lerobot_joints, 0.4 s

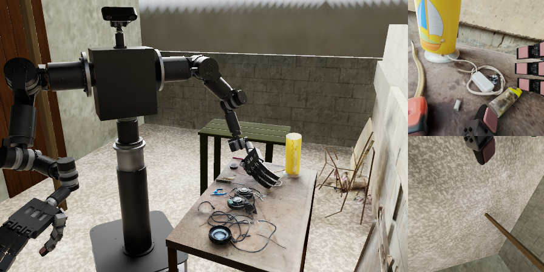R joints 122 -79 -126 -69 -63 63 65, 625 -490 145, 77 13 -62, 14 -99 -4, 117, tips -37 84 167, 68 210 227, 66 239 203, 65 257 170. L joints 89 42 144 44 145 -63 34, 333 733 25, 29 -28 -91, -94 -27 -22, 88, tips -26 -96 159, 5 -188 193, -4 -211 167, -4 -229 137. Torso joints 107. Base. Camera 1668 -319 906, -85 41 -34, 43 90 0
{"right_j1.pos": 122.2, "right_j2.pos": -79.2, "right_j3.pos": -125.8, "right_j4.pos": -69.4, "right_j5.pos": -63.2, "right_j6.pos": 63.1, "right_j7.pos": 65.1, "right_grip.pos": 100, "right_thumb_x.pos": -37.4, "right_thumb_y.pos": 84.3, "right_thumb_z.pos": 167.2, "right_index_x.pos": 68.2, "right_index_y.pos": 210.4, "right_index_z.pos": 226.9, "right_middle_x.pos": 66.2, "right_middle_y.pos": 238.8, "right_middle_z.pos": 202.7, "right_ring_x.pos": 64.7, "right_ring_y.pos": 257.3, "right_ring_z.pos": 169.9, "left_j1.pos": 89.0, "left_j2.pos": 42.2, "left_j3.pos": 143.8, "left_j4.pos": 43.7, "left_j5.pos": 145.0, "left_j6.pos": -63.2, "left_j7.pos": 34.3, "left_grip.pos": 72, "left_thumb_x.pos": -26.2, "left_thumb_y.pos": -96.2, "left_thumb_z.pos": 159.3, "left_index_x.pos": 4.8, "left_index_y.pos": -188.3, "left_index_z.pos": 192.6, "left_middle_x.pos": -4.3, "left_middle_y.pos": -211.0, "left_middle_z.pos": 167.3, "left_ring_x.pos": -4.1, "left_ring_y.pos": -228.7, "left_ring_z.pos": 137.0, "t1.pos": 106.8, "forward.pos": 0.0, "left.pos": 0.0, "turn_left.pos": 0.0}

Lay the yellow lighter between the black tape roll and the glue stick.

{"right_j1.pos": 122.2, "right_j2.pos": -79.2, "right_j3.pos": -125.8, "right_j4.pos": -69.4, "right_j5.pos": -63.2, "right_j6.pos": 63.1, "right_j7.pos": 65.1, "right_grip.pos": 100, "right_thumb_x.pos": -37.4, "right_thumb_y.pos": 84.5, "right_thumb_z.pos": 166.8, "right_index_x.pos": 67.9, "right_index_y.pos": 210.3, "right_index_z.pos": 226.9, "right_middle_x.pos": 66.0, "right_middle_y.pos": 238.8, "right_middle_z.pos": 202.6, "right_ring_x.pos": 64.5, "right_ring_y.pos": 257.3, "right_ring_z.pos": 169.9, "left_j1.pos": 88.6, "left_j2.pos": 42.5, "left_j3.pos": 144.4, "left_j4.pos": 42.7, "left_j5.pos": 144.9, "left_j6.pos": -63.9, "left_j7.pos": 33.6, "left_grip.pos": 61, "left_thumb_x.pos": -27.6, "left_thumb_y.pos": -96.1, "left_thumb_z.pos": 158.4, "left_index_x.pos": -2.7, "left_index_y.pos": -181.1, "left_index_z.pos": 187.4, "left_middle_x.pos": -18.7, "left_middle_y.pos": -196.2, "left_middle_z.pos": 157.7, "left_ring_x.pos": -18.0, "left_ring_y.pos": -214.0, "left_ring_z.pos": 128.3, "t1.pos": 106.8, "forward.pos": 0.0, "left.pos": 0.0, "turn_left.pos": 0.0}
